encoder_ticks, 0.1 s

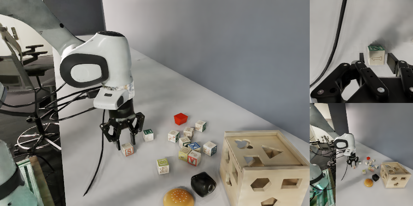R joints -27 -19 18 -164 10 148 80, 347 -63 41, 1 0 -100, 99 -13 1, 46. Camera 110 -574 458, 52 73 -45, 81 -59 -4
1745,1835,2256,180,2166,3726,2962,46

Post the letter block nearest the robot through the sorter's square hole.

1738,1867,2258,190,2152,3741,2952,46
